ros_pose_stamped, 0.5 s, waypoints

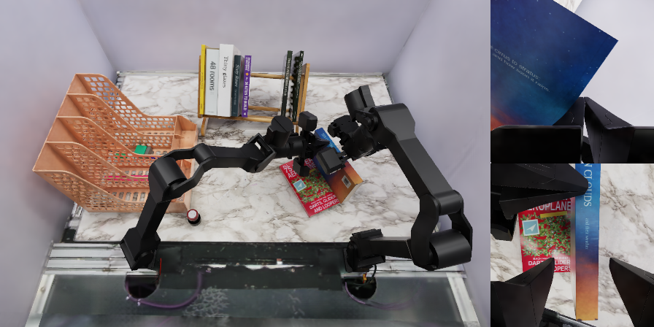R 240 -258 182, 21 1 -98, 43 -90 8, 53. L 306 -220 165, 28 -94 -19, 53 -2 85, 0. Camera -169 17 853, 50 0 -87, 1 -100 1
right_pose: {position: {x: 0.2404, y: -0.2576, z: 0.1819}, orientation: {x: 0.969, y: 0.223, z: 0.106, w: 0.019}}
right_gripper: {position: 0.0532}
left_pose: {position: {x: 0.3061, y: -0.2200, z: 0.1654}, orientation: {x: 0.709, y: 0.304, z: -0.076, w: 0.632}}
left_gripper: {position: 0.0000}

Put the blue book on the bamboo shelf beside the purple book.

right_pose: {position: {x: 0.2471, y: -0.2612, z: 0.1696}, orientation: {x: 0.972, y: 0.220, z: 0.063, w: 0.048}}
right_gripper: {position: 0.0539}
left_pose: {position: {x: 0.3060, y: -0.2198, z: 0.1653}, orientation: {x: 0.709, y: 0.303, z: -0.075, w: 0.632}}
